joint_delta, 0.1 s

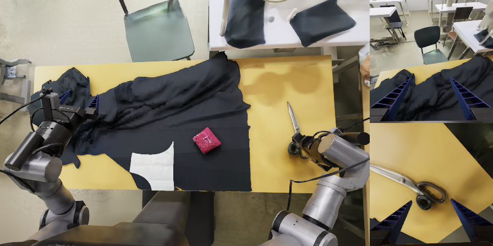R joints -15 -53 -11 -54 -51 79 -73, 255 -594 38, 5 -6 -100, -73 -68 0, 103. L joints -9 9 8 -139 15 84 91, 444 220 269, 82 -12 -56, -14 -99 1, 103. Camera 299 -198 986, 7 9 -99, 1 -100 -9

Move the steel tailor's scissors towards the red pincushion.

R490506506523503488490500
